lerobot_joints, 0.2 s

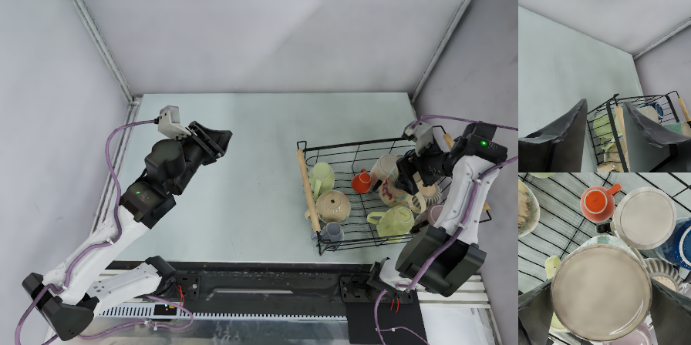R joints -31 79 80 -75 -37 -66, 264 -374 214, 50 41 -77, 65 -76 2, 79. L joints -38 55 58 -11 -18 -44, 292 118 351, 93 -34 -11, -18 -72 67, 32. Camera -174 -3 966, 51 4 -86, 2 -100 -3
{"right_j1.pos": -30.7, "right_j2.pos": 79.0, "right_j3.pos": 79.6, "right_j4.pos": -75.1, "right_j5.pos": -37.2, "right_j6.pos": -66.4, "right_grip.pos": 94, "left_j1.pos": -37.6, "left_j2.pos": 55.2, "left_j3.pos": 58.1, "left_j4.pos": -10.6, "left_j5.pos": -17.5, "left_j6.pos": -44.0, "left_grip.pos": 38}

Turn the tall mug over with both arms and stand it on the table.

{"right_j1.pos": -29.8, "right_j2.pos": 81.5, "right_j3.pos": 91.5, "right_j4.pos": -83.7, "right_j5.pos": -39.0, "right_j6.pos": -64.8, "right_grip.pos": 71, "left_j1.pos": -37.2, "left_j2.pos": 54.7, "left_j3.pos": 53.9, "left_j4.pos": 1.7, "left_j5.pos": -16.2, "left_j6.pos": -51.6, "left_grip.pos": 38}
